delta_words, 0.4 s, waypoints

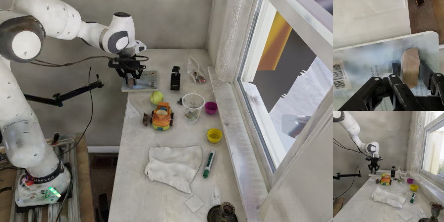R -180 716 920, 0 100 0, -99 0 15, 38. Camera 742, 0 71 70, 100 0 0

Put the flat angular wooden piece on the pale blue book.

R right 5 up 33 near 14 tipright 1 close 7
